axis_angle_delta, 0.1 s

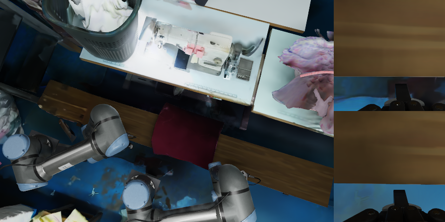R 237 -830 417, 24 -12 -96, 8 -99 14, 0. L 204 -78 412, 23 -11 -97, 8 -99 13, 0. Camera 170 -370 2155, 19 7 -98, 36 -93 0

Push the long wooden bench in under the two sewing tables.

right position: 0.1 0.3 -0.7; rotation: 0.06 -0.72 0.69 0.4
left position: 0.4 -0.3 -0.4; rotation: -0.43 -0.80 0.43 0.8; gripper: 0.0
